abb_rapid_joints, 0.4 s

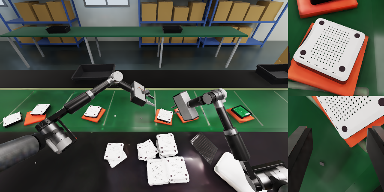R joints 133 -79 -109 -88 30 90 84, 678 -193 170, 50 28 -82, -71 -40 -58, 30. L joints -141 -97 137 -53 -71 61 54, 729 -57 198, 5 -78 -62, -100 -7 0, 60. Torso joints 552. Base. Head 0 42. Camera 144 -1 771, 74 0 -67, 0 -100 0
T_ROB_R: MoveAbsJ [133.3,-78.6,-109.0,-87.6,29.7,89.8,84.0], vmax, fine, tool0;
T_ROB_R: g_MoveTo 29.8;
T_ROB_L: MoveAbsJ [-141.0,-96.8,136.8,-53.2,-70.8,60.7,54.3], vmax, fine, tool0;
T_ROB_L: g_MoveTo 59.5;
Set_torso [552.2];
Set_base [0.0,0.0,0.0];
Set_head [0.0,42.0];

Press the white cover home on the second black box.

Stop;
